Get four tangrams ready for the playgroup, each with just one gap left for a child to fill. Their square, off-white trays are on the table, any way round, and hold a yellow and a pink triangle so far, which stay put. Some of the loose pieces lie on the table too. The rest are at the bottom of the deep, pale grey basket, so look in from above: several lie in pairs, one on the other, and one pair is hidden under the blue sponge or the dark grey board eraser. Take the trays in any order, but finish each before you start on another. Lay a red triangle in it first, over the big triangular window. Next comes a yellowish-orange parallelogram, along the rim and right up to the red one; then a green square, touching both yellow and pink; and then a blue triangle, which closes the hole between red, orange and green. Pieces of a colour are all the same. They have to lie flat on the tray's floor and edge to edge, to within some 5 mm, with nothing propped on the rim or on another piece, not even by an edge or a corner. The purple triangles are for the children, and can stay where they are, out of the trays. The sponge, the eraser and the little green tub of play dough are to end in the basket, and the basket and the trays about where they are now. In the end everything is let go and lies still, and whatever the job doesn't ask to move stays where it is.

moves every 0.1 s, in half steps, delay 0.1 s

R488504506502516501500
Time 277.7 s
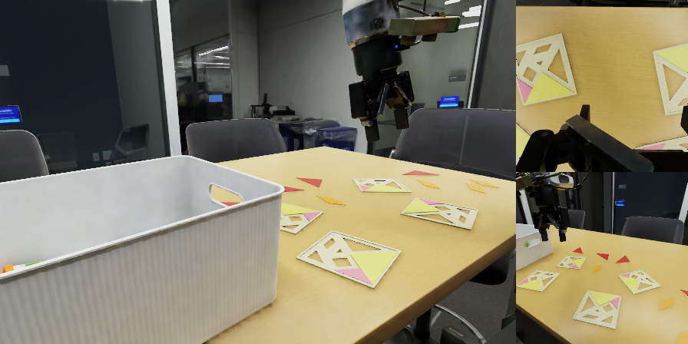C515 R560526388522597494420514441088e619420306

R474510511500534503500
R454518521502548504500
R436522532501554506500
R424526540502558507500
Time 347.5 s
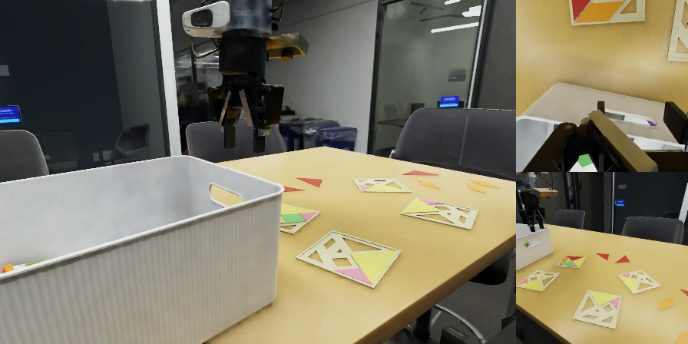C515 R493527375499600499580501440061e600426330

R436492436502462497500
R433498436502462497500
R433504436502462497500
R430510437501462496500
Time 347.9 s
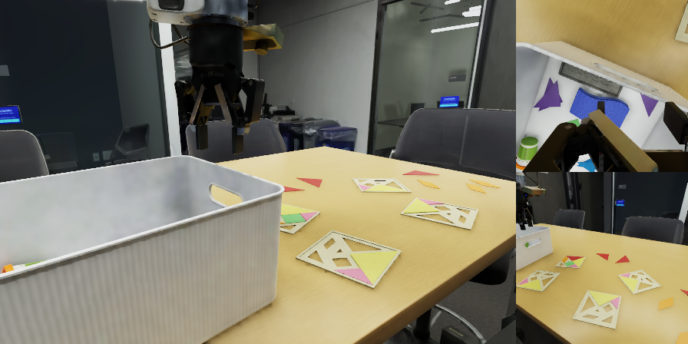C515 R484525363498600499590501456061e597428331

R432514438501462496500
R430518437501462496500
R429524438501462498500
R429528438501462498500
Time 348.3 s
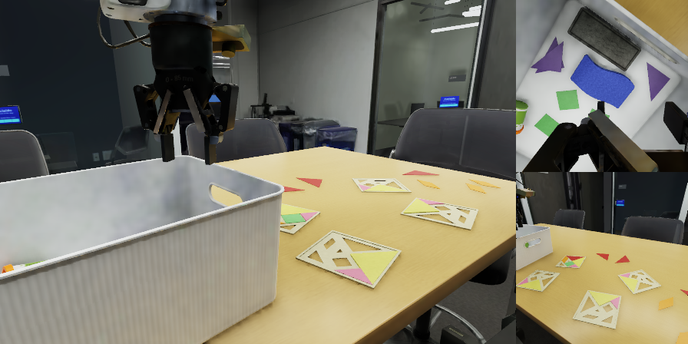C515 R475527352499600499597501474061e591431335

R429532438502462497500
R430536440502464497500
R429540438502464497500
R430542440502464497500
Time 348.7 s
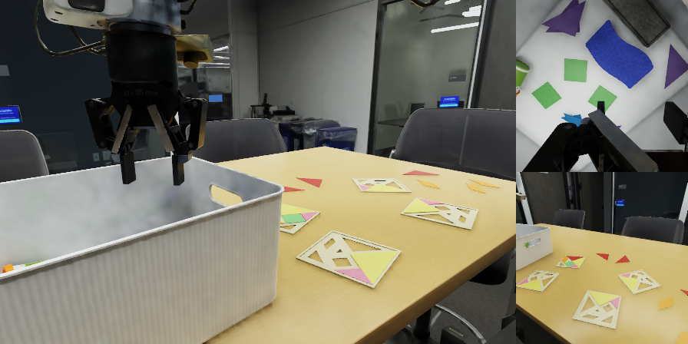C515 R467531343498600499600501491061e585436338

R431548442502462497500
R431552445504462498500
R431556448505462496500
R435562450505462496500
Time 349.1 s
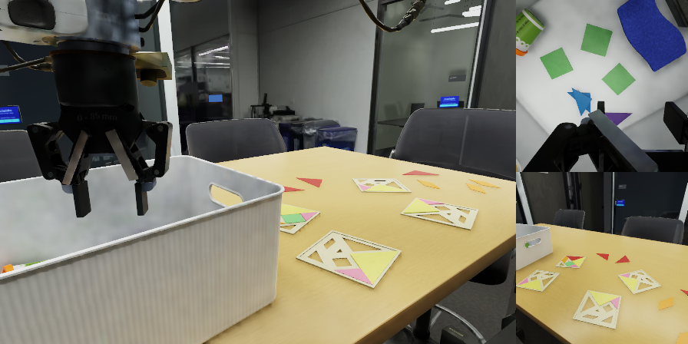C515 R457538331498600497599502512061e575444341

R435566450505462496500
R435570453505464496500
R440578460507474498500
R448584466507486498500
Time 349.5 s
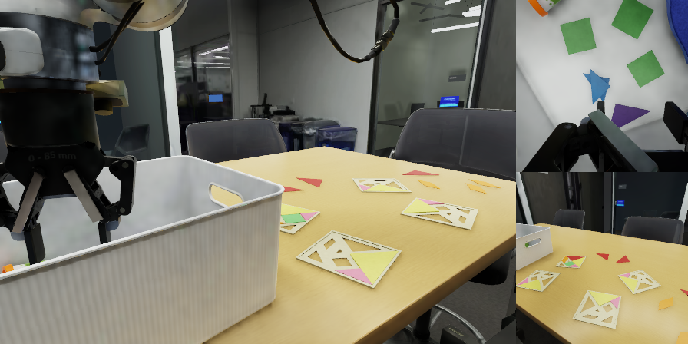C515 R450546322499600497595502530061e566452341

R455582473507492498500
R460566483507496500500
R466558492507498500500
R473550499508500503500
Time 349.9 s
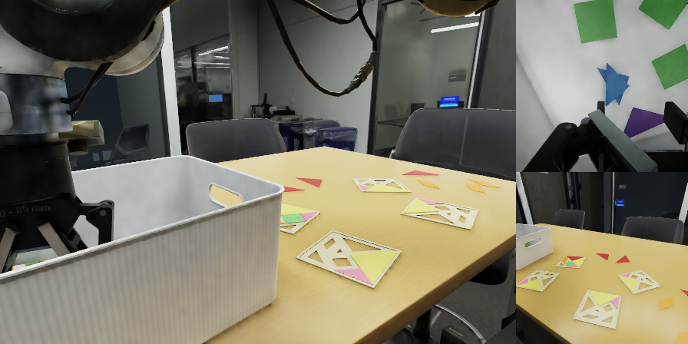C515 R446557317501600496594500535061e560459340

R478546503508500503500
R481542505508500503500
R482536504509500502500
R483532502510500503500e483512480
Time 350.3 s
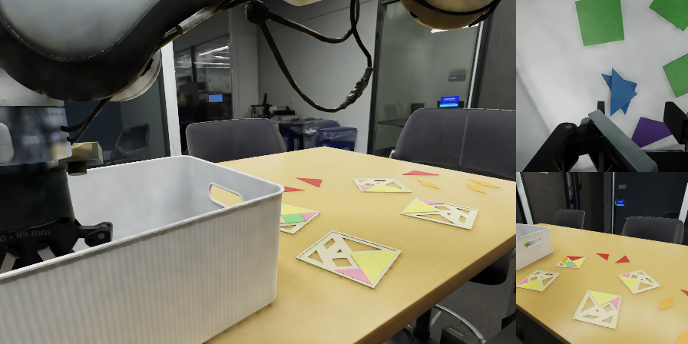C515 R445563317501600495594500535061e558463340

R482530501510500503500
R483528500510500503500
R484528501508500503500
R484524501508500503500
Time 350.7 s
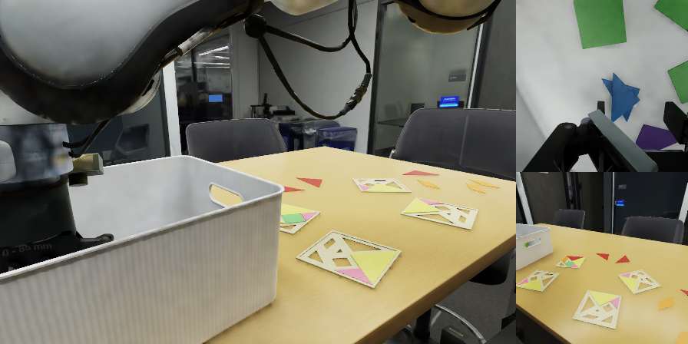C515 R445566317502600496594500535061e557464340

R485518504508500503500
R486514502509500502500
R486510502509500502500
R486510502510500503500
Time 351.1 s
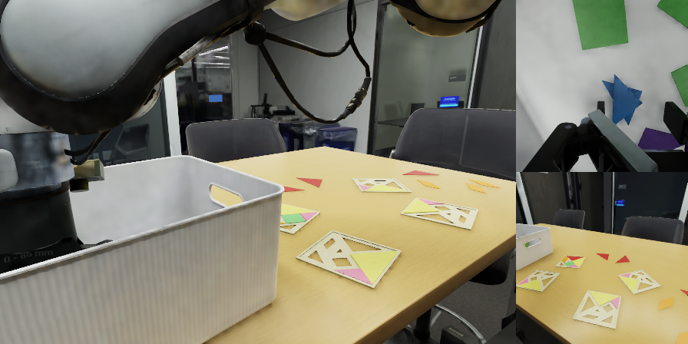C515 R445568317501600496594500535061e557465340

R486510502510500503500
R487508500508500503500
R490506500
R494502501
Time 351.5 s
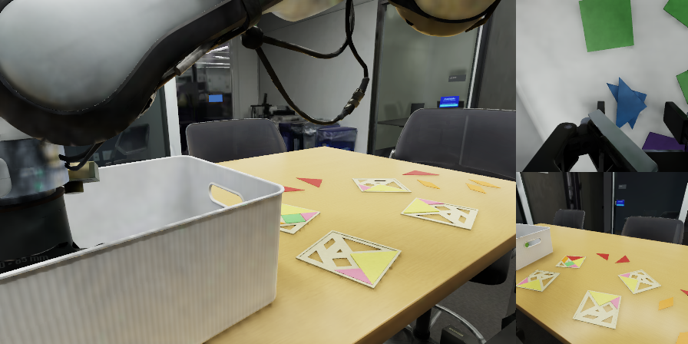C515 R444569317501600498593500536061e556465339

R498500503
hold
hold
hold
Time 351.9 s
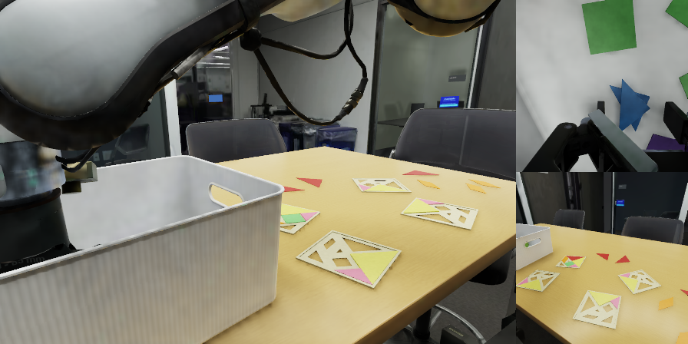C515 R443569317500600500593500535061e555465338

hold
hold
R501500498500500500460
R501500498500500500460
R503500500500500500460
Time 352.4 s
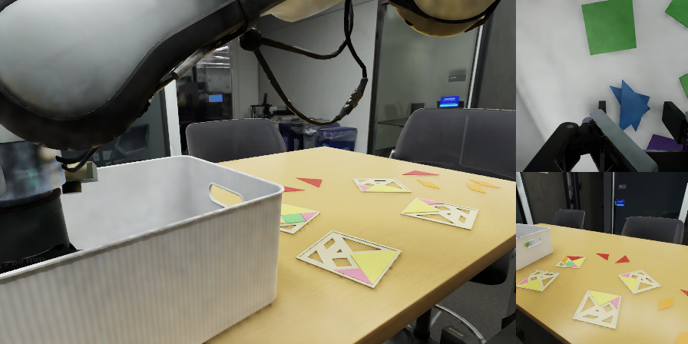C515 R443569317500600500594500535054e555465338

R503500500500500500460
R501500498500500500460
R501500498498500499469
R503500500498500499473
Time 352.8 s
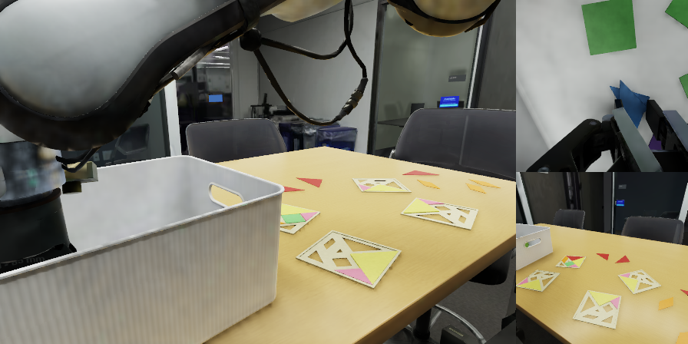C515 R443569317500600500594500535028e555465338

R503500500498500499473
R503500500498500499473
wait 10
R503474500
R505446504
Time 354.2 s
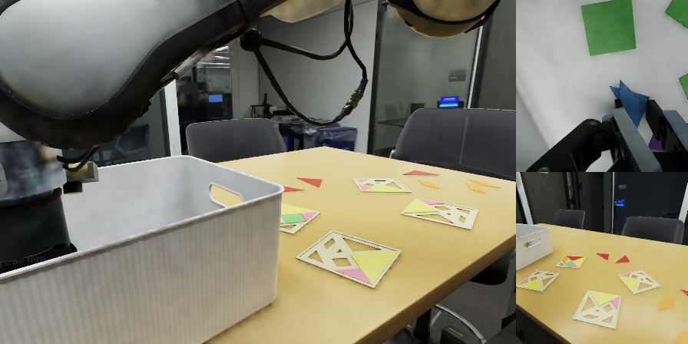C515 R443569317500600499594500535028e555465338

R512404514500494500490
R521368529502488501490
R537348551503482500490
R552346567504478501490
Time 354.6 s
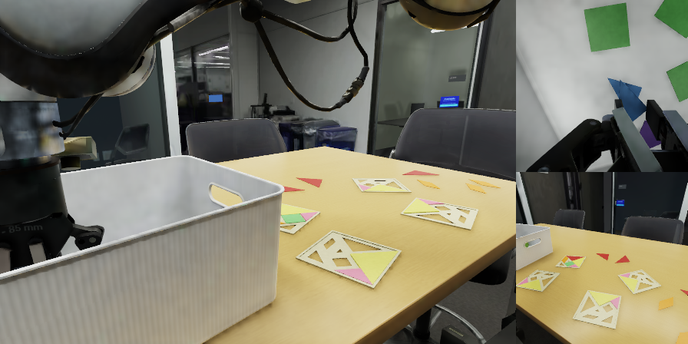C515 R443558319500600497593501537028e558462340

R570362580506476499490
R584380588506476499490
R588410586506478499490
R585432580506480499490
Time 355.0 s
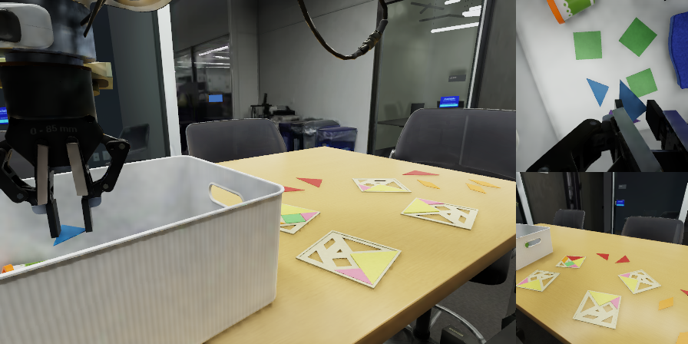C515 R449537330499600497589502545028e568452343

R583448573507480498490
R565466547507486498490
R565472547507486498490
R567472551506486499490
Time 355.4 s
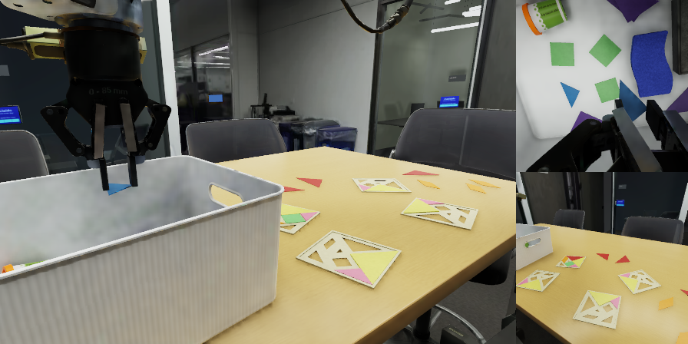C515 R458530341499600497586502551028e577445345

R572468564506484499490
R560472553506488499490
R562476557506488499490
R564480558506486499490
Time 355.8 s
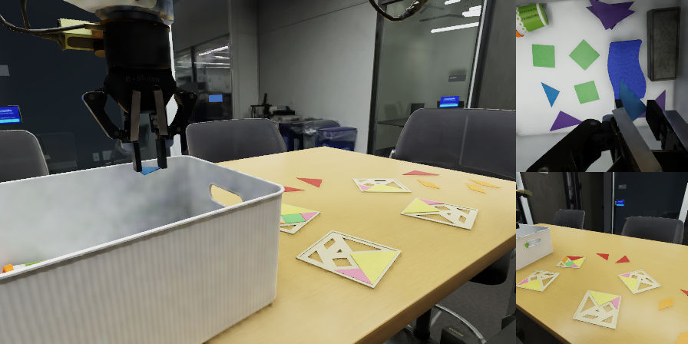C515 R465526350500600497583502556028e584441346

R570480566506484499490
R559484552506488499490
R560488556506488499490
R562492557504486501490
